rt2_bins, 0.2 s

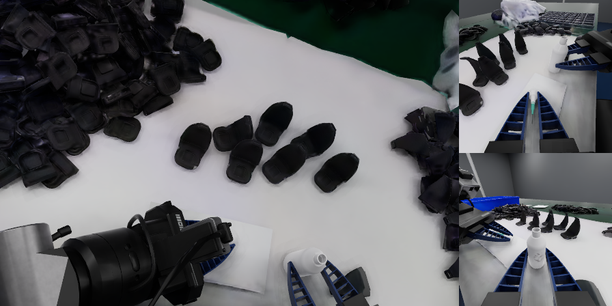R 216 -135 33, 93 33 -17, 34 -94 0, 35. L 258 -24 21, 23 -86 -46, -97 -26 0, 16. Camera 142 170 707, 32 -29 -90, -9 -96 27

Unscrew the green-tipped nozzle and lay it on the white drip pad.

0 128 128 128 128 128 128 97 128 128 128 128 128 128 141
